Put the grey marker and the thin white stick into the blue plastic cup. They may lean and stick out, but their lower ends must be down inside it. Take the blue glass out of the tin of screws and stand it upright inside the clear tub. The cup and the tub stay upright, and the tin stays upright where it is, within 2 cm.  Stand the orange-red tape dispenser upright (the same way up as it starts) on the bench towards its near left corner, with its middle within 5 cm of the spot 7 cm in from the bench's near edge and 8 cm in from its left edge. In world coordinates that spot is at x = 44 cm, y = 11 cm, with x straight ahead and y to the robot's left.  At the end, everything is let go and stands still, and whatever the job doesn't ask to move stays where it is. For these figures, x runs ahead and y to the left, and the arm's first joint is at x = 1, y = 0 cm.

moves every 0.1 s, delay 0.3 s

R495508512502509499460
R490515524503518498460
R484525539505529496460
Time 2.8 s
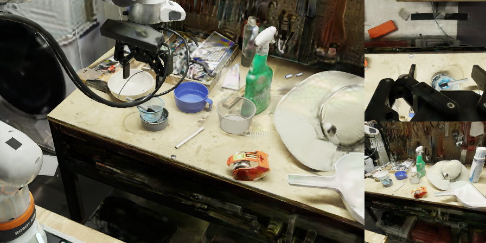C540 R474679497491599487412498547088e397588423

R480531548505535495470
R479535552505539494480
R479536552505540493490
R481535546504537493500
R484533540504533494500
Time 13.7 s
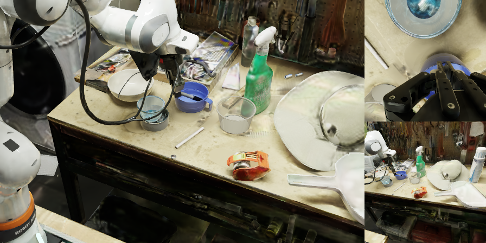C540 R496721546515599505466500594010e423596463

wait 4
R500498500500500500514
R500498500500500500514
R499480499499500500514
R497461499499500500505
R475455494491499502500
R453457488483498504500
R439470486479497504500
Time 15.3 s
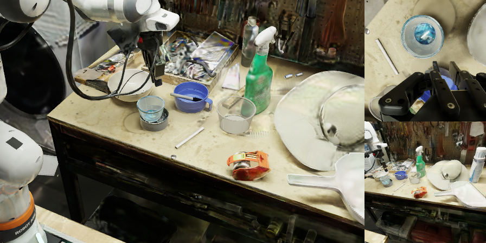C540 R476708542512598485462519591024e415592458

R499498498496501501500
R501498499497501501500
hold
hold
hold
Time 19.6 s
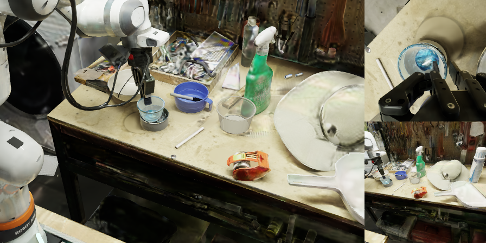C540 R473722537510597476461526589024e417594463

hold
R500501501500500500476
R500501501500500500476
R500501500500500500479
R500501500500500500490
R500501500500500500495
R500501501500500500495
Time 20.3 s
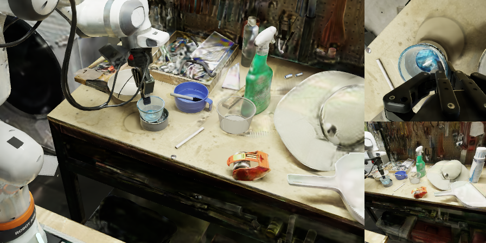C540 R473722537510597476461526588005e417594463

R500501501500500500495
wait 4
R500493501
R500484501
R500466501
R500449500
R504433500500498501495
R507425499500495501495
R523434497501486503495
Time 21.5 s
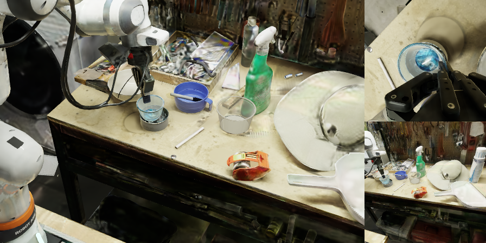C540 R473718537511596476462526589005e416593461

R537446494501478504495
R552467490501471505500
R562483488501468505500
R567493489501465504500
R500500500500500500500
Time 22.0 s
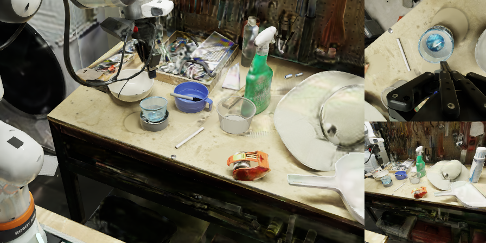C540 R482696536515597480448525582000e412591454

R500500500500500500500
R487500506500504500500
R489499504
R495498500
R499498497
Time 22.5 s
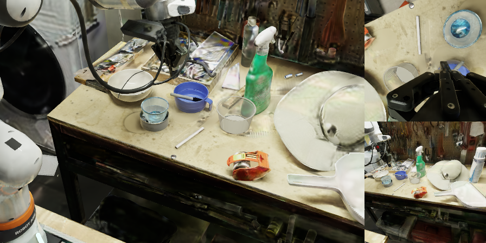C540 R493695533517597483435524572000e414590453

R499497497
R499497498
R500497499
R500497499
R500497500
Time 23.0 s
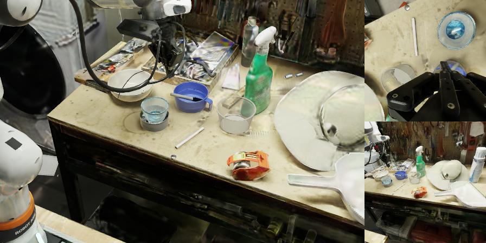C540 R491696533516597483435524573000e414590453

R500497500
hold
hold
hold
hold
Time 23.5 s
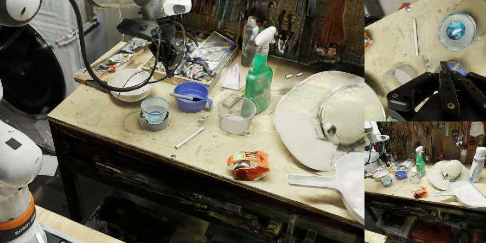C540 R491695532516597482436524573000e413590453

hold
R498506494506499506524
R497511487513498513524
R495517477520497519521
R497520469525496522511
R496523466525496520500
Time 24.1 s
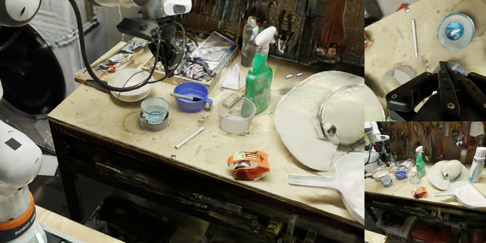C540 R490696532511598486435518574013e413590451

R494524468523496517500
R494524477517497511500
R494523484512498506500
R495517492507498502500
R497511497504499499500
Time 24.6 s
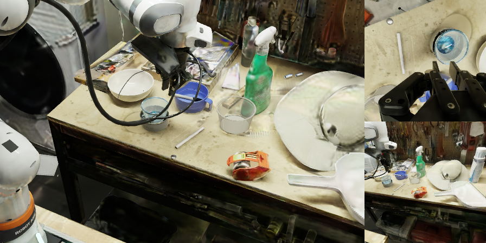C540 R489703521483598513434479572024e414589446

R500506499503499498500
R502504500503499498500
R502503500502499498500
R502503499502499498500
R501503499
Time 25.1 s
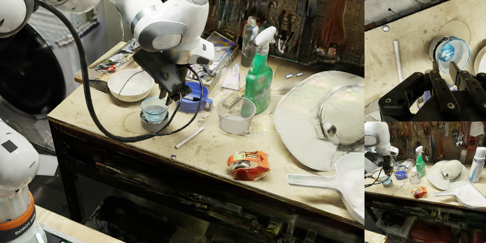C540 R487706520480597517434474571024e414589445

R500502499
hold
hold
hold
hold
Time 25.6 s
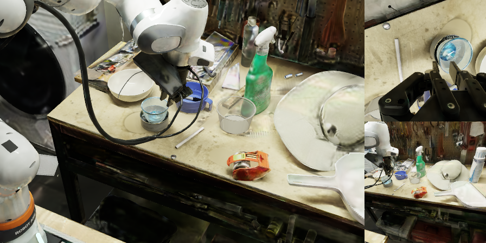C540 R488707519481597518433474570024e414589445

hold
hold
hold
hold
R498513502
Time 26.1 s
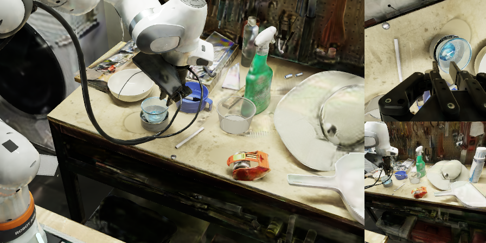C540 R488707520482597519433474570024e414589445

R496522504
R496525505
R497528505
R499526506
R500524506
R500521506
R501518505
R501516505
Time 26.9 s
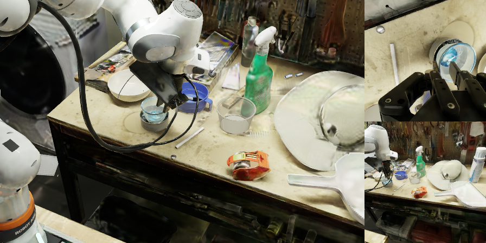C540 R485715520482596519434474570024e415590447

R501514505
R501514506
R500514506
R501512505
R501509504
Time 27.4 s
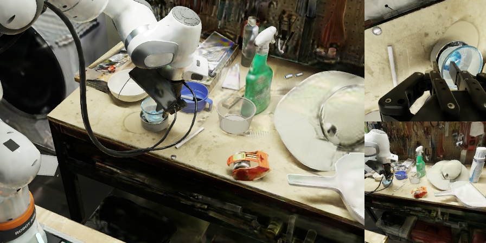C540 R485719521482596519434474570024e417590449

R502507504
R502505504
R502505504
R502505504
R502505503
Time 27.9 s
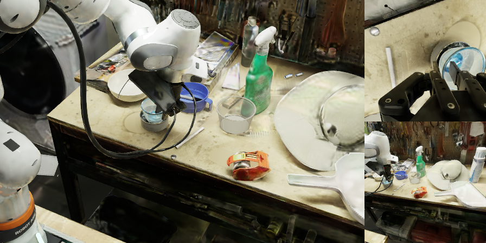C540 R484721521482596519434474570024e417591450

R503504503
R503502502
R504500501
R504498501
R503498501
R501498500
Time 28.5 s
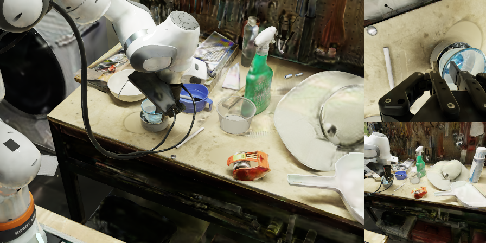C540 R484722522482597518433474570024e418591451

hold
hold
R498500499
hold
hold
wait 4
